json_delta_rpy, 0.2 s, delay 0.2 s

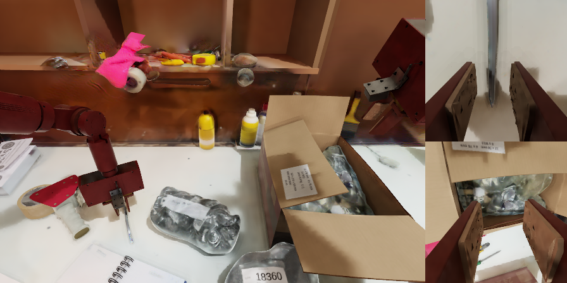R 492 -294 374, 35 -2 -94, 93 -8 35, 27. L 568 260 46, 1 0 -100, -47 88 0, 22. Base. Camera 170 -2 535, 84 -1 -54, 0 -100 1

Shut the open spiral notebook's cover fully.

{"right": {"grip": 0.35}, "left": {"position": {"x": -12.1, "y": 1.1, "z": 9.8}, "grip": 0.29}}
